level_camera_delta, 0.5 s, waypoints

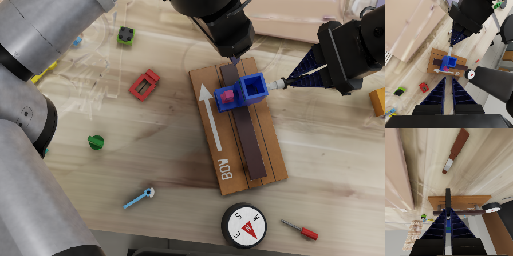R 276 775 218, -47 87 -15, 26 -2 -96, 11. L 139 659 221, 44 87 -21, 47 -42 -77, 17. Camera 847, 12 98 16, 99 -12 0

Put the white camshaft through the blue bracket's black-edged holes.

R494500499500500500489 L500500500500500500499
